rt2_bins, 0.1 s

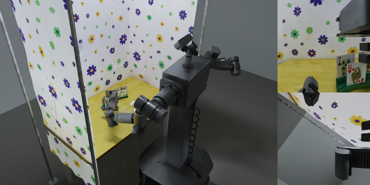R 339 -504 421, 94 -1 -33, -33 -1 -94, 124, tips -60 -29 152, -103 -169 146, -78 -190 142, -6 -90 64. L 612 151 115, 81 44 -39, 55 -79 27, 122, tips -61 49 146, -92 188 127, -69 211 123, -11 105 33. Camera -549 1265 1280, 49 -67 -56, -81 -59 0

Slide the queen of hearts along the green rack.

0 128 128 128 128 128 128 0 128 128 128 128 128 128 128 128 128 128 128 128 126 130 129 128 127 131 9 128 128 128 128 128 128 128 128 128 128 128 128
